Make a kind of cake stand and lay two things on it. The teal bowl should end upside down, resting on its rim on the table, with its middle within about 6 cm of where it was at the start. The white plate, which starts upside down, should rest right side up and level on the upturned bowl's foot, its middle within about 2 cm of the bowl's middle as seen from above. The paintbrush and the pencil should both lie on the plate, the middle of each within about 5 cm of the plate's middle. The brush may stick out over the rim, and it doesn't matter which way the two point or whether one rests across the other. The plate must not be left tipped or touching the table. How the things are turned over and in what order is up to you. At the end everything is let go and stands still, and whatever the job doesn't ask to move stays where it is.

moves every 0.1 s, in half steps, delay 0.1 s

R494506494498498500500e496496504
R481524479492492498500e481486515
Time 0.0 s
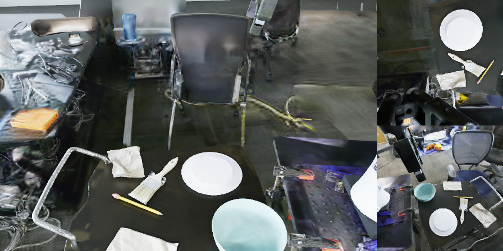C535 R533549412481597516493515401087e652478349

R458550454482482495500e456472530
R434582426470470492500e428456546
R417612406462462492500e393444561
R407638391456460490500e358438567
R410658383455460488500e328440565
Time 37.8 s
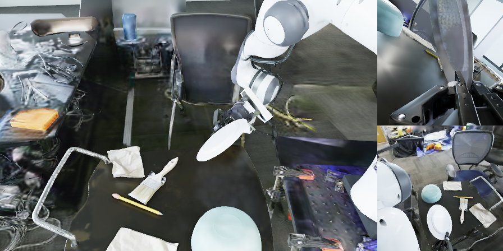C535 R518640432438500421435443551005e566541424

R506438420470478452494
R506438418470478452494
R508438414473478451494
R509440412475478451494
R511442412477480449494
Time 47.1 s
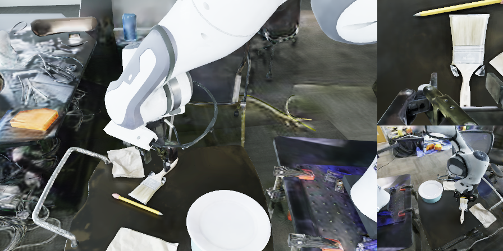C535 R476641396506600498417506555066e541504334

R477528511501496510500
R480526509501496510500
R481526511501496510500
R484522509502496508500
R488516509500498508500
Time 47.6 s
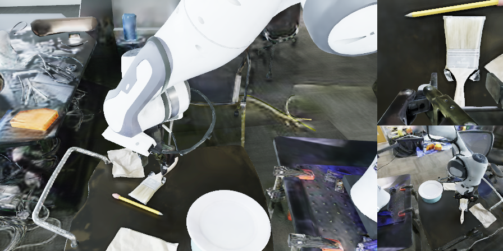C535 R473645397504600500416503554066e539507334

R490512507500498508500
R490510507500498508500
R492508506500498506500
R492510506500498506500
R494508504
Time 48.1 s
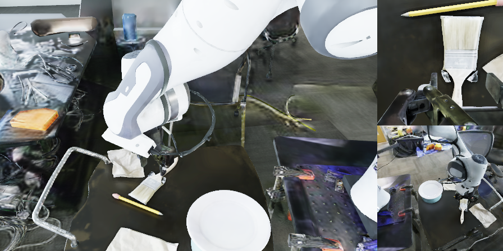C535 R472646397502600501415502553066e539508334

R496506504
hold
hold
hold
hold
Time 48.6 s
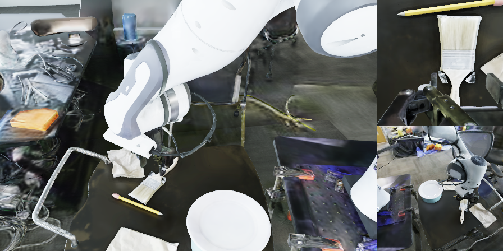C535 R472647398500600500415500553066e538509335

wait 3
R500526502
R500552506
R500574508
R499588510
R497566510
R495540510
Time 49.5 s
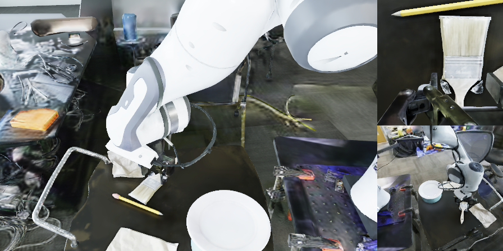C535 R472656398501600500415500553066e536513336

R492516506500498502494
R492502504498498502494
R494496502498498502491
R496496502
R498498500498500500492
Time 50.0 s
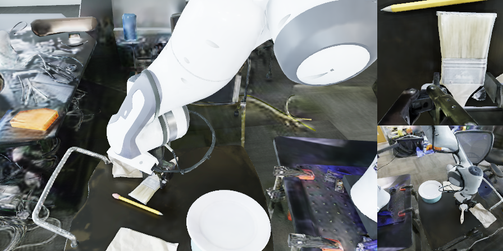C535 R472660399500600501415500552058e534517337

hold
R502500496498500500460
R502500496498500500460
R502500496498500500460
R502500496498500500460
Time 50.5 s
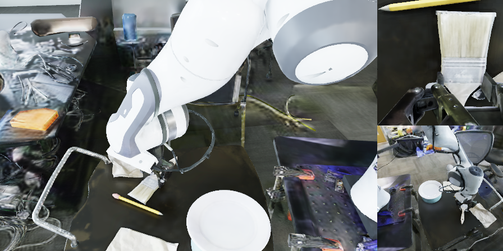C535 R471660399500600501415500552052e534517337

R502500496
R502500496
R502500496
R502500496
R502500496
R506472492
R509444488
R530414465
R553390445500502498490
R576378426
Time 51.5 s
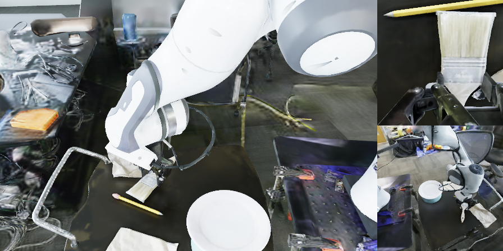C535 R471655397499600499415499552052e536513336

R591376415502504496490
R601386407502508494490
R607394405502510496490
R603416413502512496490
R596434423504512498490
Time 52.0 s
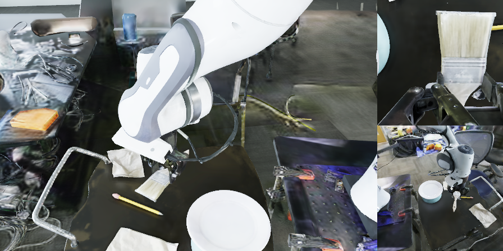C535 R483637381500600498415501552052e550495327

R588448432504512500490
R581460438506510500490
R577466438506510500490
R573472440506512500490
R571476438504512502490
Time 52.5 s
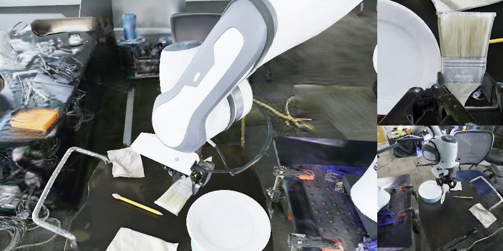C535 R497632366501600498416502555052e565484323

R571480438504512502490
R567480439504512502490
R567484439504512504490
R565488437504512504490
R559490443502510504490
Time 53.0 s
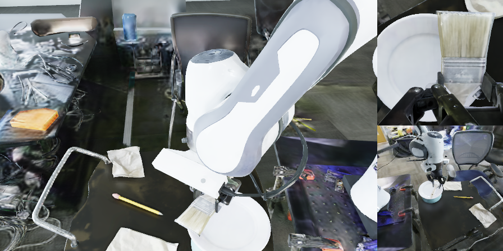C535 R510631353502600499419502558052e576478322

R549502452502510504490
R536510466502510504490e522494493
R525516475502510506490e509502486
R515516483504508506490
R508512492506506506490
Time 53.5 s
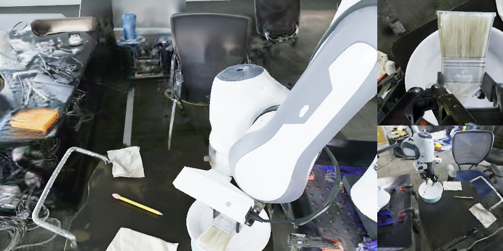C535 R519634343502600498420503560052e581476322

R500512506506504504490
R493514516506504504490
R489516521508502504490
R485518521508502504490
R483518519508502504490
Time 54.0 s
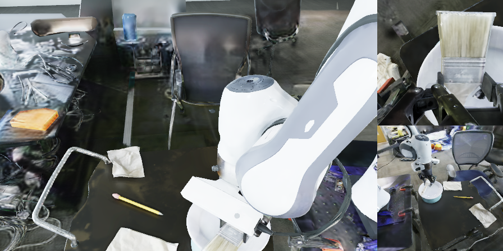C535 R522637340502600497421504561052e580478320

R481516517508502506490
R479512519508502506490
R479506519508502504490
R479502521508502504490
R479500519508502504490
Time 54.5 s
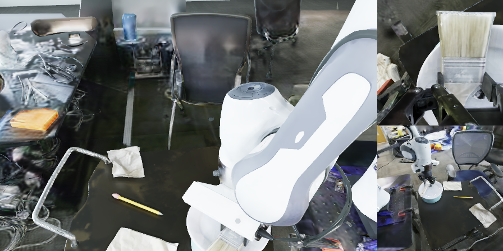C535 R523639340502600497421504562052e578480318

R481498519506502504490
R481498517506502504490
R483498515506502504490
R487498511
R494500508
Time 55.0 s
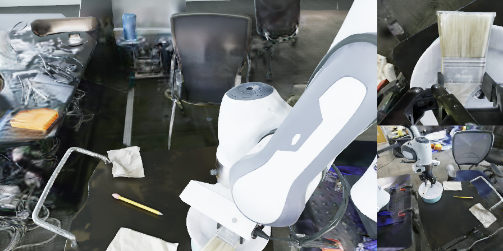C535 R521639341501600499421501562052e577480317

R498498504
R500498502
hold
hold
R502498496
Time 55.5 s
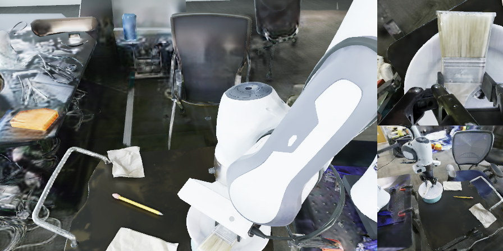C535 R520639343500600500422500562052e577481316

R502498496
R502500496
R502500498
hold
hold
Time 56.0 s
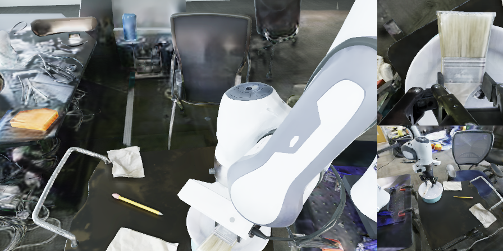C535 R520639342500600500421500562052e577481316

hold
R502500500500500500517
R502498500500500500517
R502498500500500500517
R502498498500500500512
R498472502500504500500
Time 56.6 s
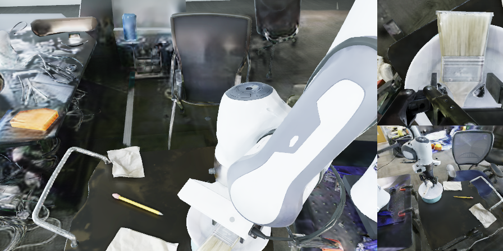C535 R520639342500600500422500562068e578480316

R496444504500508500500
R479434511498522498500
R469434510494536498500
R461456518490546497494
R451476527492550496494
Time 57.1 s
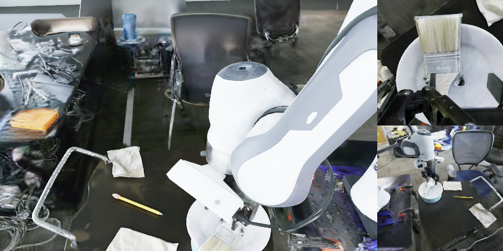C535 R515630346498600503430497571068e582477318

R440490531494550496490
R430498536498550496495
R424502544500552496491
R424508546502552496495
R422512544502554496491
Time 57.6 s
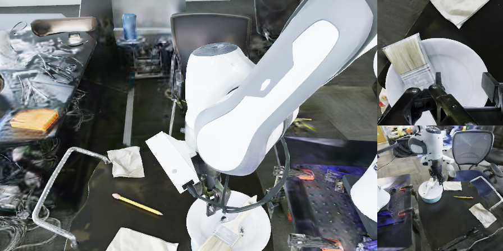C535 R504627352498600499456501590054e579479319

R424516542502554494495
R422520542502554494490
R422524544502552494495
R420530546502552494491
R418538546502552494495
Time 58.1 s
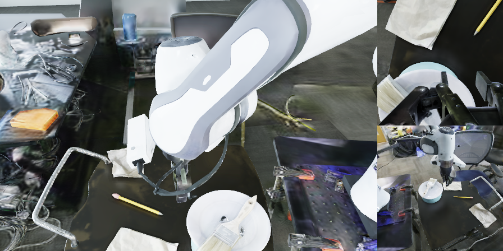C535 R491627360498600499489501599042e569487314

R415548548502552494493
R415558548500550494500
R434554537500538494500
R438564535500534494500
R440572533500532494500
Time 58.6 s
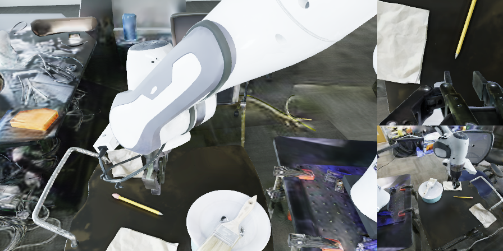C535 R478632368498600500518500598034e557498312

R440578531498530496500
R453568524498522496500e442586499
R459564522498518494500e448582499
R465560518498516494500
R467556516498514494500
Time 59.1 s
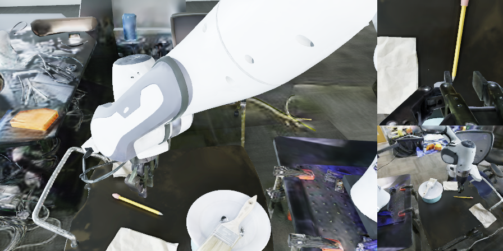C535 R470640373498600500533500594034e549509313

R471552515498512496500
R475548513498512496500
R480544509496510496500e474552505
R484540505496508496500e476548503
R486538507496508496500
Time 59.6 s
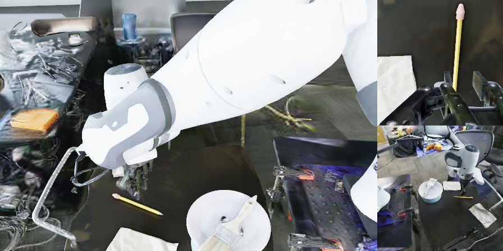C535 R465645375498600501539500592034e545516313

R488536509498508496500
R487534511496508496500
R492528508496506496500
R496524506496504496500e486532505
R500522502496504496500e488526503
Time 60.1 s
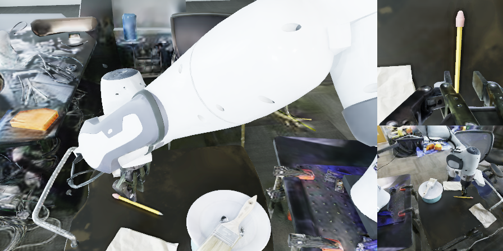C535 R463648376498600501542500591034e543520313

R502520502496502494500
R502520502498502494500
R502518502498502494500
R502516504
R502512504
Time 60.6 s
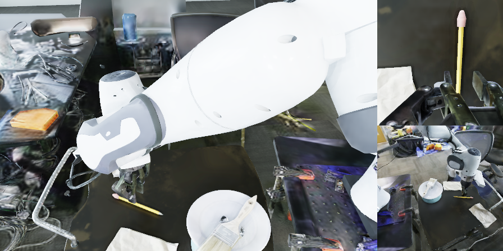C535 R463649376500600500542500591034e542522313

R500506504
hold
hold
hold
hold
